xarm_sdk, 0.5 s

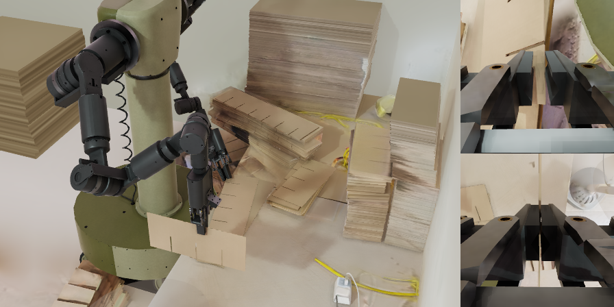R 404 -480 350, 0 0 -100, 0 -100 0, 1. L 226 184 18, 57 -47 -67, -80 -12 -59, 11. Camera 873 -1534 1388, -28 78 -56, 94 34 0
right.set_servo_cartesian([403.8, -480.0, 350.0, -179.9, -0.3, 0.0])
right.set_gripper_position(14)
left.set_servo_cartesian([225.8, 184.1, 17.6, -138.5, -26.2, -102.6])
left.set_gripper_position(121)

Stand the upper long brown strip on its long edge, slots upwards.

right.set_servo_cartesian([403.9, -480.0, 350.1, -179.9, -0.3, 0.0])
right.set_gripper_position(0)
left.set_servo_cartesian([221.1, 185.2, 28.5, -133.9, -24.3, -104.9])
left.set_gripper_position(0)
